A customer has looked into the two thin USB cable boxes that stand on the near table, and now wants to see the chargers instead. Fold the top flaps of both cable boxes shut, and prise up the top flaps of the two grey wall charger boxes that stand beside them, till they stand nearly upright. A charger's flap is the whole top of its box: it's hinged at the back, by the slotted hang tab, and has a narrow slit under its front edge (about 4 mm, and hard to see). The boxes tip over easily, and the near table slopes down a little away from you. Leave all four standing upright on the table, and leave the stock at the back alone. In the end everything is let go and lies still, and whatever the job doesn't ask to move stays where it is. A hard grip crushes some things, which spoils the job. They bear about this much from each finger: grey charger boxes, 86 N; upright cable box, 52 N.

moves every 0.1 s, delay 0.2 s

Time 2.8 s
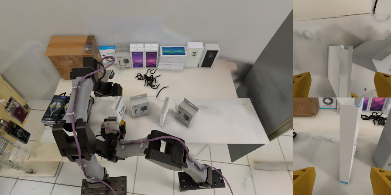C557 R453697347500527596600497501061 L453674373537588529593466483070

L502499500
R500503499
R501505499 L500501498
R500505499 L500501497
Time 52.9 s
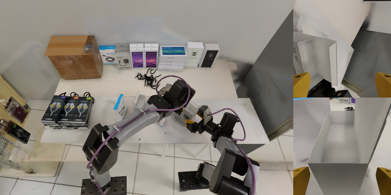C557 R550695354435531569574506567077 L542667361556563554543422546072

R506503461496494503500 L479486483500500500500
R524494462497499502500 L483487487
R535488466497503503500 L486488489
R522493473496502505500 L489490492
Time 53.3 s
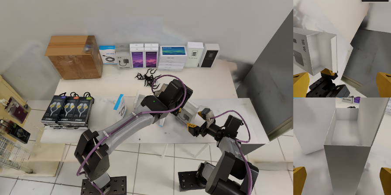C557 R554694349434532568573503569083 L537662357556563554543423546074

R500502477495498507500 L490492493
R481507480494495509500 L491491494
R484506486494497509500 L491491494
R488506489494499509500 L491491494
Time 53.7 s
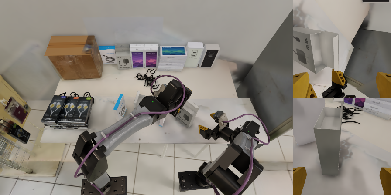C557 R565690345439533572575497566083 L536662356555564554544423546074

R490506491494499509500 L492491495
R491506492494500509500 L495494498
R493505494494500507500 L498499500
R495504495496501505500 L500504501
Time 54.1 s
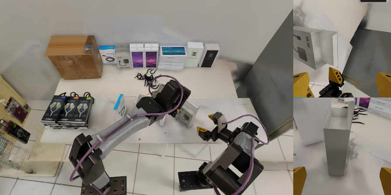C557 R563690343436532570574500567083 L534659355556562554543422545074

R498502497497501503500 L500504500
R499502498 L500503501
L501502501
hold
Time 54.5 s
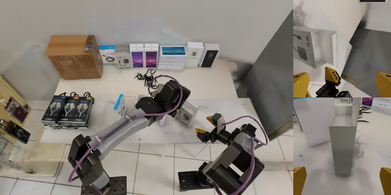C557 R561691342434531569574506567083 L534659354556562554543422545074

L502501500
hold
hold
hold
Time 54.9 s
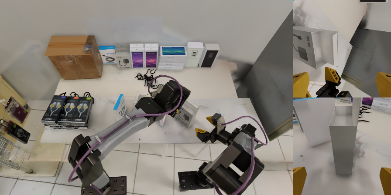C557 R561691342434531569574507567083 L534659354556562554543422545074

hold
hold
hold
hold
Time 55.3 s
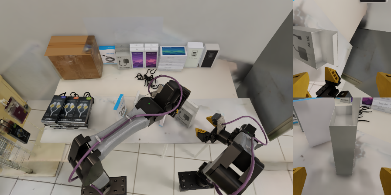C557 R561691342434531569574508567083 L534659354556562554543422545074

hold
hold
hold
hold
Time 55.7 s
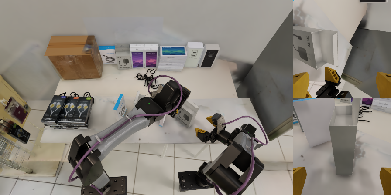C557 R561691342434531569574508567083 L534659354556562554543422545074

hold
hold
hold
hold
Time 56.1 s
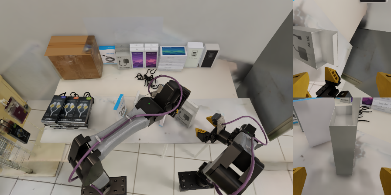C557 R561691342434531569574508567083 L534659354556562554543422545074

done
